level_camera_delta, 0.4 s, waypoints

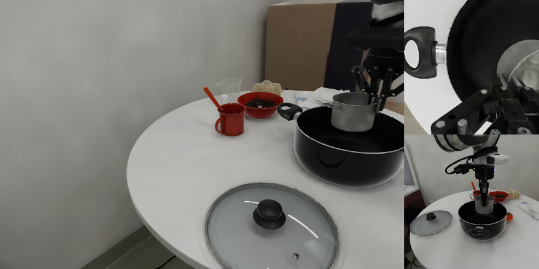R 372 257 543, 0 100 -4, -72 3 70, 4. Camera 418, -3 49 87, 100 7 0

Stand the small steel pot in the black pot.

R491495493504501501496
